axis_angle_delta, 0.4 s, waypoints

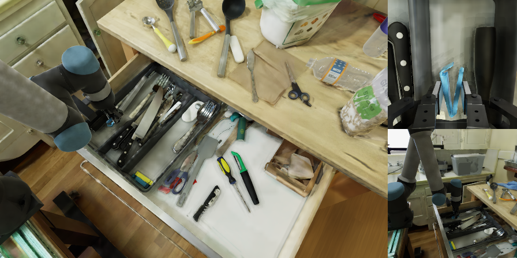R 381 36 -139, 0 0 -100, -3 100 0, 22. Camera 232 -451 612, 35 29 -89, 64 -76 1

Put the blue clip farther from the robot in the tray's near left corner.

position: 0.0 0.0 -1.3; rotation: 0.44 0.54 -0.72 0.1; gripper: 0.0
